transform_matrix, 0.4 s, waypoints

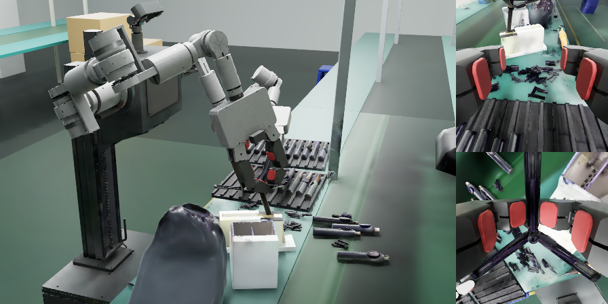R 564 -282 213, 32 9 -94, -55 -79 -27, 3. L 427 22 169, 8 -91 -41, -100 -5 -8, 106. Camera 935 -1681 852, -32 88 -34, 94 34 0
right matrix: 0.772 -0.547 0.324 0.564 -0.601 -0.794 0.091 -0.282 0.207 -0.265 -0.942 0.213; gripper: 0.003
left matrix: -0.049 -0.995 0.081 0.427 -0.411 -0.054 -0.910 0.022 0.910 -0.078 -0.406 0.169; gripper: 0.106

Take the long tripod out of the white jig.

right matrix: 0.771 -0.546 0.326 0.560 -0.602 -0.793 0.095 -0.283 0.207 -0.270 -0.940 0.224; gripper: 0.000
left matrix: -0.049 -0.995 0.081 0.427 -0.411 -0.054 -0.910 0.023 0.910 -0.078 -0.406 0.169
